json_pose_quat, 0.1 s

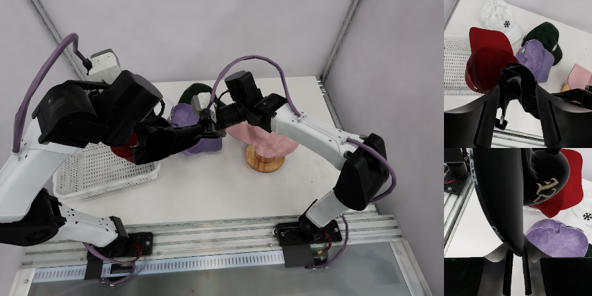R 240 41 267, -10 93 -36, 95 19 25, 10. L 220 171 399, 88 14 -46, 24 -95 18, 50. Camera -190 -9 841, 55 -3 -84, -7 -100 0
{"right": {"position": [0.240, 0.041, 0.267], "rotation": [0.365, -0.464, -0.681, -0.434], "gripper": 0.010}, "left": {"position": [0.220, 0.171, 0.399], "rotation": [0.013, 0.841, 0.150, 0.520], "gripper": 0.050}}

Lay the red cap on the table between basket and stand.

{"right": {"position": [0.242, 0.037, 0.258], "rotation": [0.356, -0.477, -0.683, -0.423], "gripper": 0.000}, "left": {"position": [0.253, 0.206, 0.414], "rotation": [0.037, 0.857, 0.193, 0.477]}}
